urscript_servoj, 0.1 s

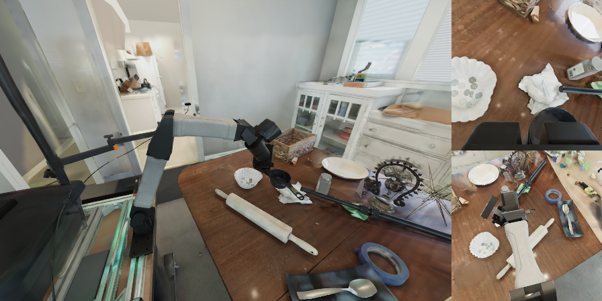R joints -5 116 105 -42 -18 -49, 512 -26 158, 60 25 -76, 66 -69 29, 2. Camera 184 -478 555, 27 84 -47, 95 -32 -3
servoj([-0.0914, 2.0254, 1.8324, -0.7344, -0.3110, -0.8516])
rq_move(248)

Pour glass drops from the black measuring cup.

servoj([-0.2022, 2.1600, 1.7929, -0.5890, -0.4829, -1.0440])
rq_move(255)
